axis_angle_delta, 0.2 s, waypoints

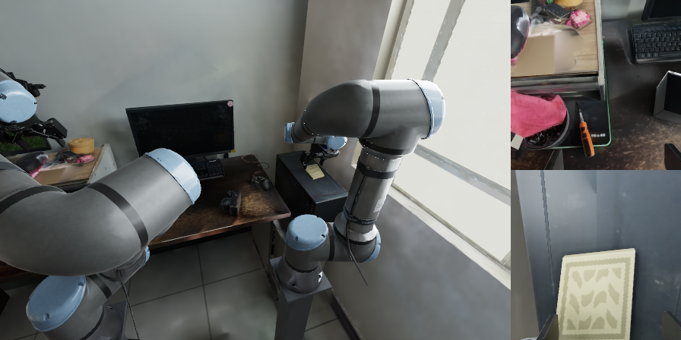R 407 -579 150, 21 0 -98, -2 100 0, 87. L 377 381 426, 47 1 -88, -2 -100 -2, 87. Camera -422 -21 760, 80 -26 -55, -31 -95 0

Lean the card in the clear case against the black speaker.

right position: -1.9 -0.6 0.0; rotation: -0.32 -0.94 0.06 0.6; gripper: 8.8
left gripper: 8.8
